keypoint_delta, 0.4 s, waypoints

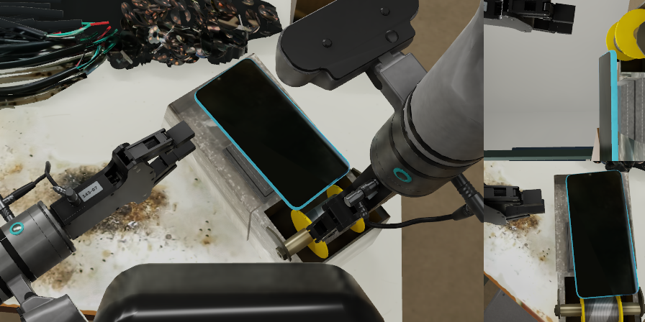R 121 571 220, -8 99 11, 82 0 57, 64. L -37 618 301, 78 -1 63, 1 100 1, 24. Camera 768, 4 91 42, 100 -4 0

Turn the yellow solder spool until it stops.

R500500500496500498504500503 L477487482500506500500497500
